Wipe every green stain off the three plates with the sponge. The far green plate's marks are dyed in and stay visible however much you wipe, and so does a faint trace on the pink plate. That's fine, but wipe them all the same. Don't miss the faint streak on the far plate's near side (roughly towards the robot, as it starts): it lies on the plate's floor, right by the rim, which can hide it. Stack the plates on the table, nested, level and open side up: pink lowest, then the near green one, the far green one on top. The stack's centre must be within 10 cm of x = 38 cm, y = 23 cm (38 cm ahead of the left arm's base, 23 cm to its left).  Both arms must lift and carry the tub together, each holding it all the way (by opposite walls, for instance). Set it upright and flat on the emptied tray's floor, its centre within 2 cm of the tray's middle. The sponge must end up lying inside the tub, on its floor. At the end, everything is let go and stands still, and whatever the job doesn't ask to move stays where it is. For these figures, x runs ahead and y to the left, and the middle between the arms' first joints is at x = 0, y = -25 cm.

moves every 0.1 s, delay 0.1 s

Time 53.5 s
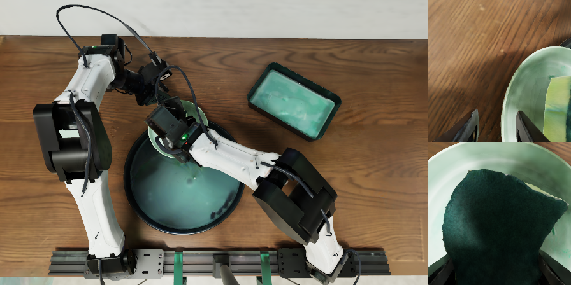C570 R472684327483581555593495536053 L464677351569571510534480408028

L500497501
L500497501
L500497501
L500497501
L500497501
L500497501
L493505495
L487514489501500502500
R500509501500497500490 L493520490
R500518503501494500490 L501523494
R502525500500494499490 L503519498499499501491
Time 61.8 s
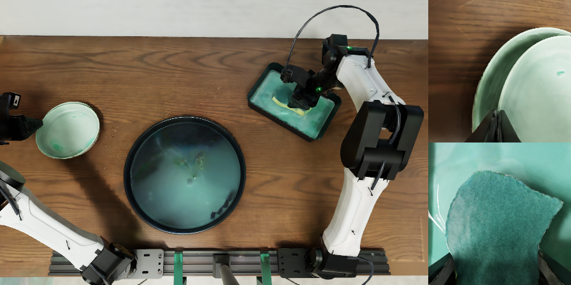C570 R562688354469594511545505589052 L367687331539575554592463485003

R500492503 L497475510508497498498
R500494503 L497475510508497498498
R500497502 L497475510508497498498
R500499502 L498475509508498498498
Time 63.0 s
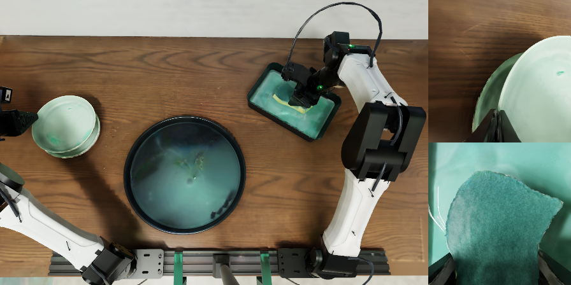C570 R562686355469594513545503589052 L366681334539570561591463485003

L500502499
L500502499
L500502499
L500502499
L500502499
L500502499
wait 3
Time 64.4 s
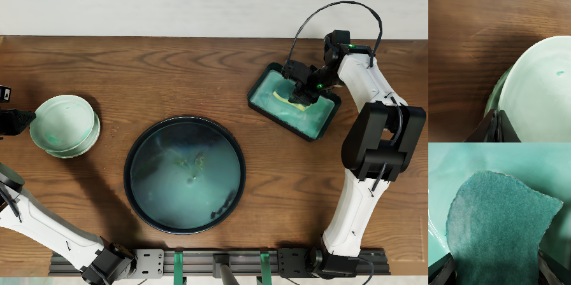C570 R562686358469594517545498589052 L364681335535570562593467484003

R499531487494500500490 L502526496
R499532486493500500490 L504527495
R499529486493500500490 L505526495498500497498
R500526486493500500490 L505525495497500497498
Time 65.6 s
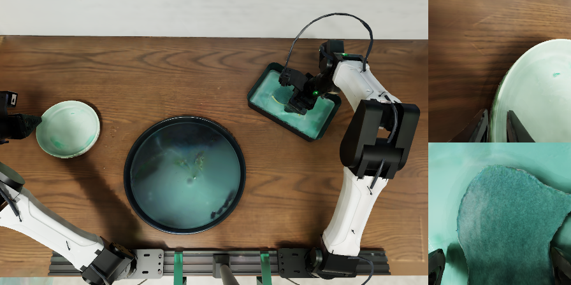C570 R562694355469594513545502589076 L364687334535571561593468484018

R504447504504504499500 L498461504503501504508
R507421512508508499500 L502443507504501505500
R515422514510519500493 L529447510505503506500
R522433513512530501493 L553450516507505508500
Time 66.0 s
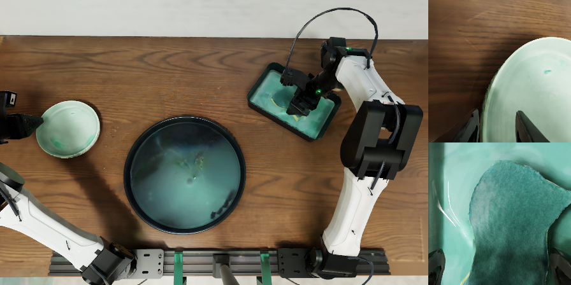C570 R562687351469595507548509588075 L366684333537572559592465485028

R529455502507538502491 L575462516506506507500
R533474492500542503494 L587476516503507503500
R532483489497543504492 L587485512500505501500
R531483490498544504494 L582487510500503501500
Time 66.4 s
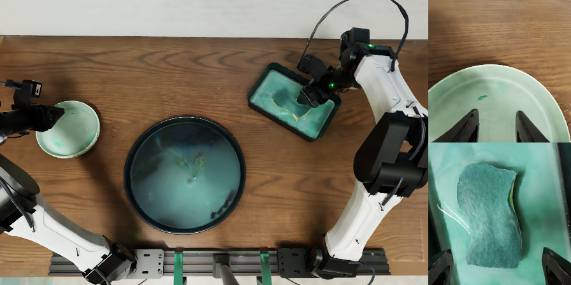C570 R569677351473594520573506568063 L388677337537570560593472475028

R532479490500544504492 L581486510501503502500
R532477491501545503494 L581485510501502501500
R533477491501545503492 L580486509501502501500
R532479490500545503494 L579487509500501501500
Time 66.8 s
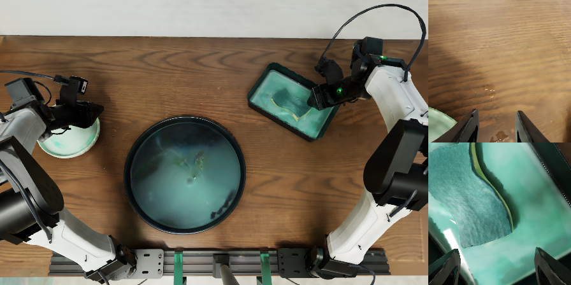C570 R578677347480595525594512532052 L416677341541571558591474467028

R533480490500545503492 L578488509500501501500
R534480490500545503494 L578489509501501502500
R534480490501545503492 L577489509501500502500
R534480490501545502494 L577489509501500502500
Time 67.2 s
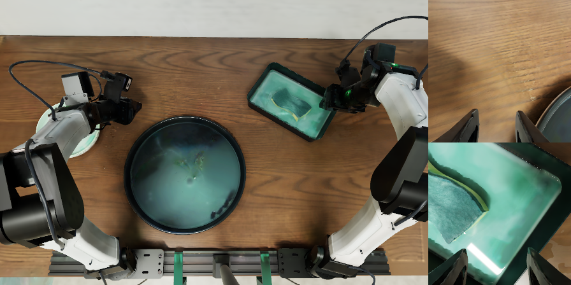C570 R586677342488596526598515490042 L444678344544571555588476460028

R531492496502541501494 L576488510502500502505
R528504501502536501500 L575488511503499502505
R520512505502525500500 L575491512502499501500
R514516506501516500500 L575492515502499501500
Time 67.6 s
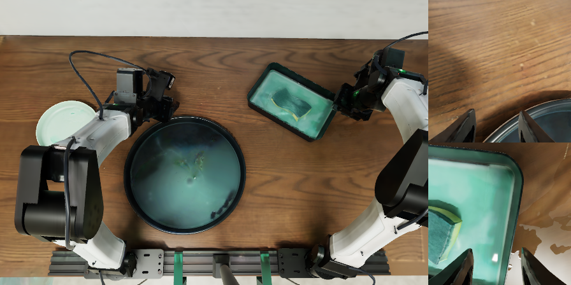C570 R593678341495596528588517456035 L472678345547572552586478454032

R509514504500509499500 L576493519502499501500
R507507501500506499500 L577492519504500502500
R507499501502504498500 L578491520504500501500
R507496503502503498500 L579491519504500501500
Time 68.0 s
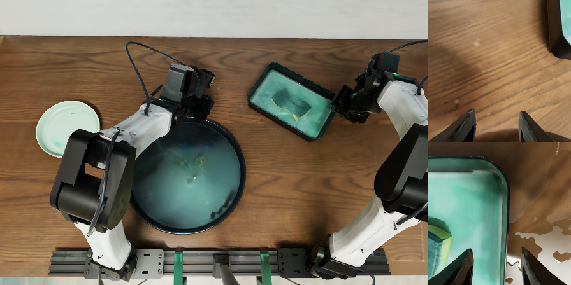C570 R594683341497596527584517449035 L498679348548573549583479448032

R507495502502503498500 L569500523504499501500
R507494502502503498500 L560509525503498501500
R506495502502503499500 L538514524502497501500
R505495502 L523513521502496501500
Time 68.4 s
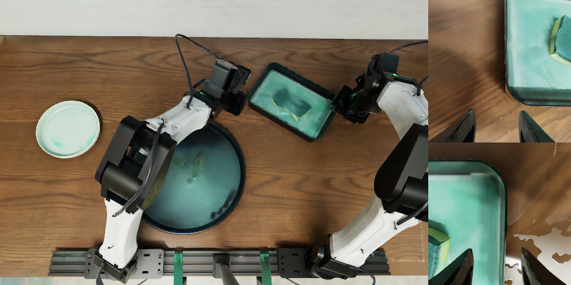C570 R594684342498596527584517448035 L521683354550572548581481445032

R504495501 L512502515502496500500
R503495501 L509496510502497500500
R501495502 L507497504
R500495502 L506497503
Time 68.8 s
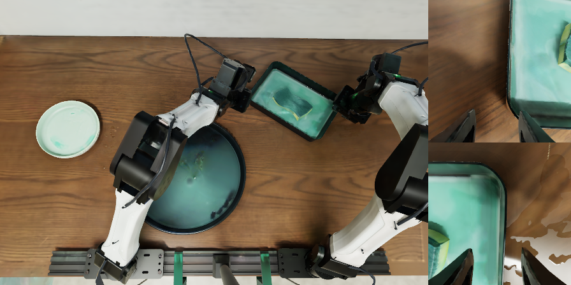C570 R596684342498596528583517446035 L524686358549572549582481446032

R500495502 L506497503
R500496502 L506497502
R500495502 L506497501
R500496502 L505498500
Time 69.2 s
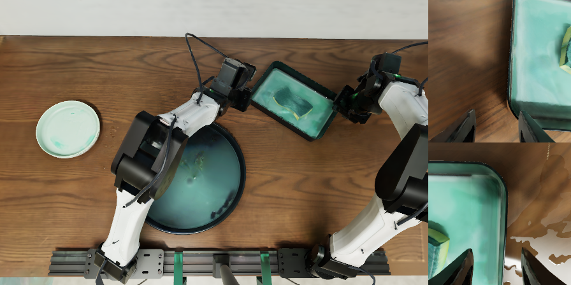C570 R596683342498596528583517446035 L524686359548572550583481447032

R500496501 L504498500
R500496501 L503498499
R500497501 L502499499
L502499499
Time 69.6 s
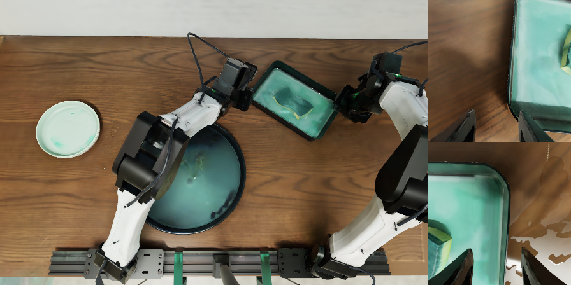C570 R596683342499596528583517446035 L524686359547572551584482448032

L502499499
L502499499
L502499499
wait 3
R504510503500501500500 L511506506500502500500
R509520506500502500500 L521511513500503500500
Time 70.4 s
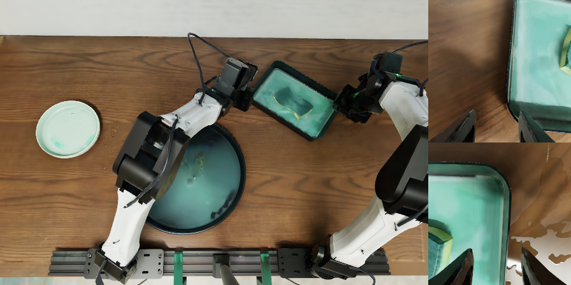C570 R596682342499596529583517446035 L525685359547572551583482448032

R508530506 L524520516500503500500
R504540503496502501500 L518525515
R500541499494501502489 L508521513500501501491
R498537496493501502489 L502519509499500501491
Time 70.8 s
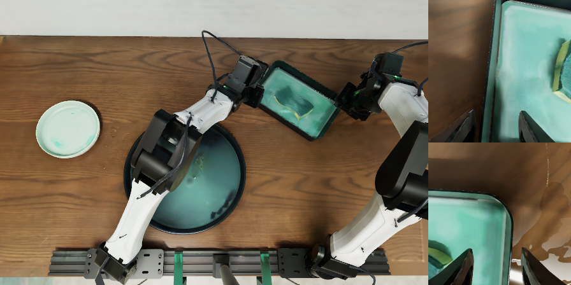C570 R599685347501594534582519446032 L534689365550570551581482444030

R497529494494500502495 L497516504
R497525494495500501500 L494515501498499503500
R497521494495500501476 L493514499498499503476
R496522492494500501476 L492514499498499503476
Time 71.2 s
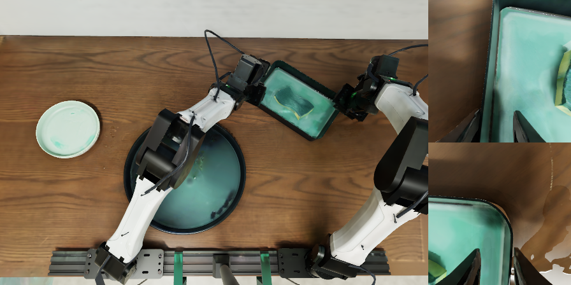C570 R599688347501594534582519446024 L536690367551569551581481444024

R492522493494500503493 L494515496498501503486
R492522492494497502500 L498517492498505503495
R492522493494497502500 L498517492498505503495
R492521493494497502500 L498517492498504503495
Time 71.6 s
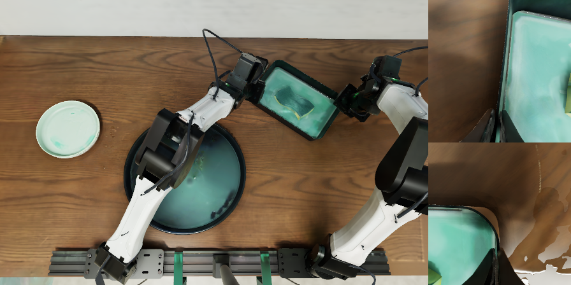C570 R601688347502594534580519442003 L534690368549569553583481448006

R493507494494497501498 L498502494498504503495
R493493495494497501498 L498488495498504503495
R492473497495497501498 L497468496498504502495
R491452502499496500498 L496449498500504500495
R477451496502496498498 L482443492503502498495
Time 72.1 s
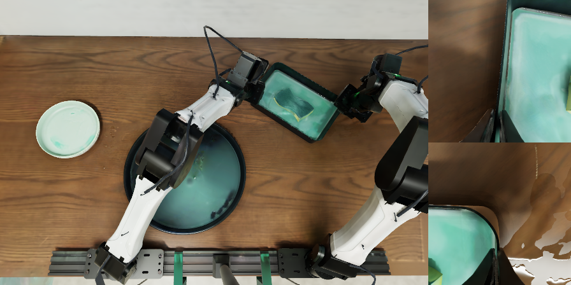C570 R600687344500597526579516441003 L534690366547574548583481447006

R464450491506496497498 L468439487507501498495
R452455484508497497498 L456443481508501497495
R449459480509498497498 L454445480510501497495
R450465478510498498498 L454450479511501497495
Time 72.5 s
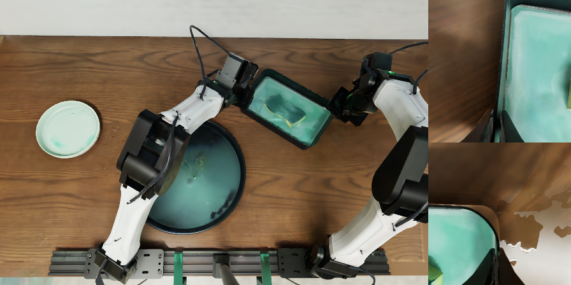C570 R589682336499598520579513441003 L523686357547577543583480448006

R450471477509497498498 L454455478510501497495
R450473476509497498498 L454458477510501497495
R450474477509497498498 L454458478510501497495
R450475477509498498498 L454459478510501496495
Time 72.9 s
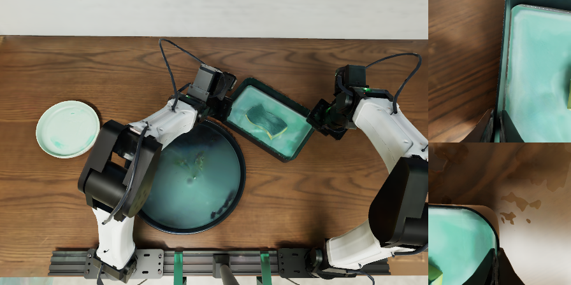C570 R573680325499598521579513441003 L506684346546577543583480448006

R451476477509498498498 L455460479510501496495
R452478477509498498498 L456461478510501496495
R452479476508498498498 L457462478510501496495
R453481475508499498498 L457463479511501496495
